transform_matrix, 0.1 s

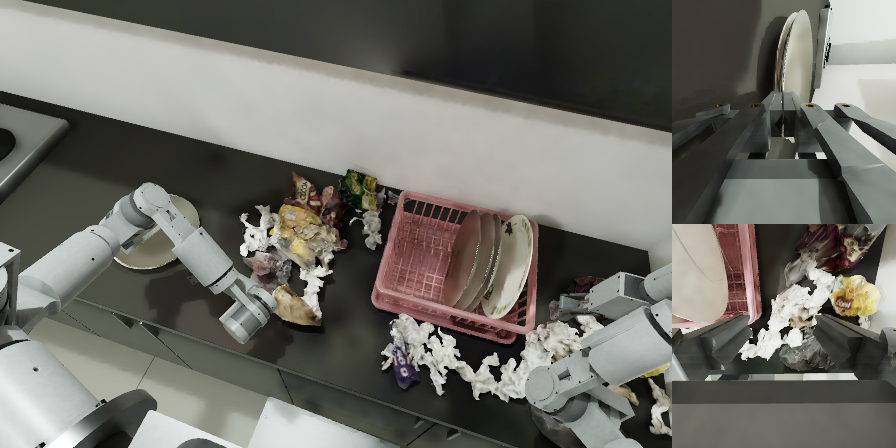R 446 -372 212, 15 0 -99, 1 -100 0, 67. L 392 543 42, 29 87 -39, 13 37 92, 2. Camera 15 -10 981, 53 18 -83, 33 -94 0
right matrix: 0.988 0.012 0.155 0.446 0.011 -1.000 0.001 -0.372 0.155 0.000 -0.988 0.212; gripper: 0.067
left matrix: -0.948 0.132 0.289 0.392 0.318 0.372 0.872 0.543 0.007 0.919 -0.394 0.042; gripper: 0.002

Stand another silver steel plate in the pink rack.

right matrix: 0.987 0.009 0.158 0.448 0.009 -1.000 0.000 -0.372 0.158 0.001 -0.987 0.215; gripper: 0.068
left matrix: -0.949 0.124 0.290 0.391 0.316 0.373 0.873 0.540 0.000 0.920 -0.393 0.053; gripper: 0.000
